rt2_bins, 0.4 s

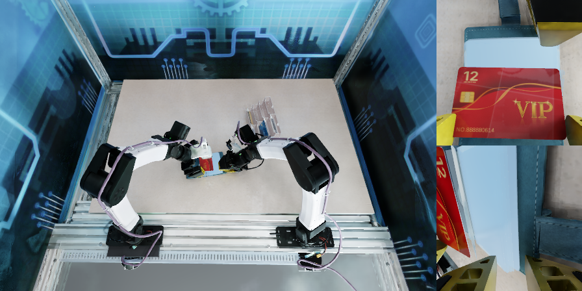R 263 -12 19, -10 68 -73, 11 -72 -69, 22. L 286 80 41, 11 -55 -83, -99 -16 -3, 84. Camera -159 -6 953, 50 1 -87, 1 -100 -1

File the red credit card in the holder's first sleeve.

0 128 128 128 128 128 128 195 128 123 128 128 128 128 55
